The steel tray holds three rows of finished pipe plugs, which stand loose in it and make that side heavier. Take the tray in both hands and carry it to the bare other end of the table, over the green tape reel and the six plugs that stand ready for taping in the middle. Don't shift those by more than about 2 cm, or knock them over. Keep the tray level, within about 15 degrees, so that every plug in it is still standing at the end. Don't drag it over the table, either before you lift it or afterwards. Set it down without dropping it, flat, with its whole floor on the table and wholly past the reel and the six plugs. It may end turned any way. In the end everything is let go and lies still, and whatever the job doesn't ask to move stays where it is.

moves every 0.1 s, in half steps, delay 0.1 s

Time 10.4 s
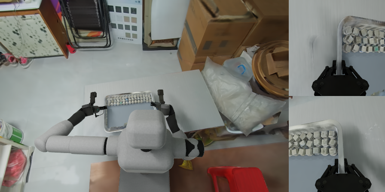C560 R522807409475575562597521514014e574774299 L419805394522585547594468514014e379709298

R367496482e452500529 L368508470498494502490
R369506480502494500490 L370518466496494502490
R371514480502494500490 L374526468496494502490
R399534482 L400546472496494502490
R423548487e488494529 L425560477
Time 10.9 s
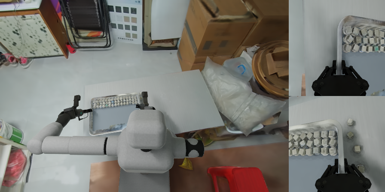C560 R489811405473574561596522516014e561774304 L387810388520586548594469516014e379702295

R460552492e510494531 L463562486
R482544495 L483554491
R492532498 L494540494
R492524498 L494530494
R494514498e515496519 L496520496
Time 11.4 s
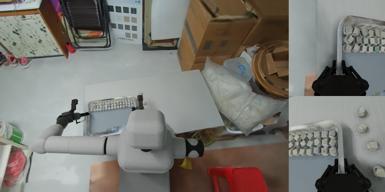C560 R484822404472574561596522516014e562773308 L382821386519586547594470517014e379708297

R496512496e519494521 L498516496
R496508496 L498510496
R496504494 L498506494
R496504494 L498506494
R496504494 L498506494
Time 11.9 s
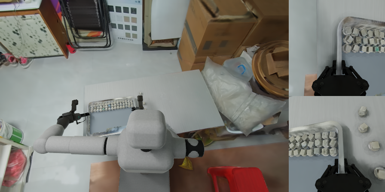C560 R484823404473574562596522517014e564773311 L382822387519586547594470517014e379710297

R496504494 L498506494
R496504494 L498506494
R496504494 L498506494
R496502494 L498504496
R498502496 L498504496
R498502496 L498504496
R498502496 L498504496
R498502496 L498504496
R498502496 L500504496
R498502496 L500504496
R498502496 L498504496
L500504496
L500504496
L500504496
L500504496
L500504496
L500504496
R498502498498498500517 L500504496498500500517
R498502498498498500517 L500504496498500500517
R500498504500500502514 L502504496500500500514
R503492512 L504500498
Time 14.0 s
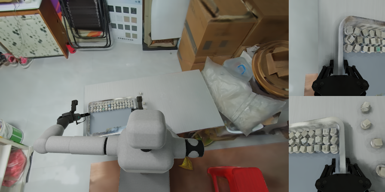C560 R483824402472575559596521518028e564773311 L381823386519586547594470518028e379710297

R505494510
R503494508
R502496506
R504476504502502500520 L498480500500500500520
R506458502502500500520 L496460500500500500520
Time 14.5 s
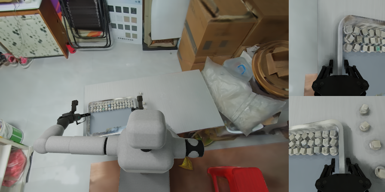C560 R484823404472575560596522517034e564773311 L382822386519586547594470517033e379709297

R506436500500500500534 L490434501500500500535
R510422501500500500525 L490418501500500500525
R502424502500500502514e511494519 L490422505502500500515
R502436502e511492523 L492436503
R502464504 L496466502
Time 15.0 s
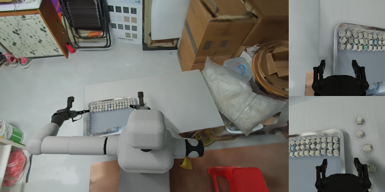C560 R486805404473575560596521517072e565772313 L380805385520586546593469518071e379698294

R498488500 L498488502
hold
hold
hold
hold
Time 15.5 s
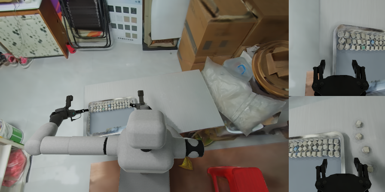C560 R486804404473575561596521517072e565772314 L379803385520586547593469518071e379695293

hold
hold
hold
hold
hold
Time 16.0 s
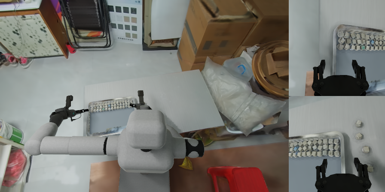C560 R486804404473575561596521517072e565772314 L379803385520586547593469518071e379695293

hold
hold
hold
hold
hold
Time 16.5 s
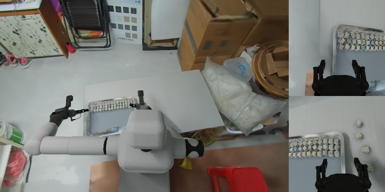C560 R486804404473575560596521517072e565772314 L379803385520586547593469518071e379695293

done
